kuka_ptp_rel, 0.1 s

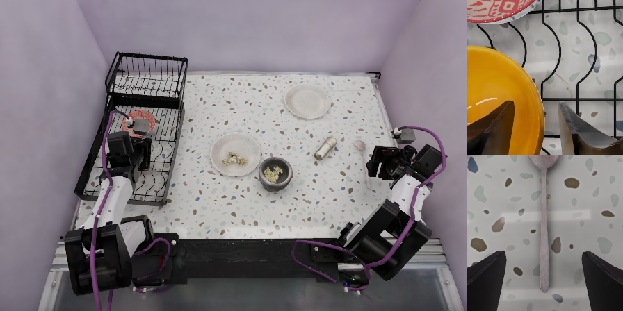R joints -42 64 33 -15 -33 -28, 264 -430 99, 79 2 -61, 1 -100 -1, 62. L joints 11 55 23 -7 5 14, 275 352 80, 78 6 -62, -3 -99 -14, 36. Camera -195 32 942, 49 1 -87, 4 -100 1

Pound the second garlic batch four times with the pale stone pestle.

R: PTP_REL {A1 2.45, A2 -0.76, A3 -0.55, A4 0.96, A5 3.06, A6 3.01}
R: GRIP(62.7)
L: PTP_REL {A1 -0.21, A2 -0.50, A3 1.06, A4 -1.63, A5 -0.14, A6 -0.14}
L: GRIP(36.0)
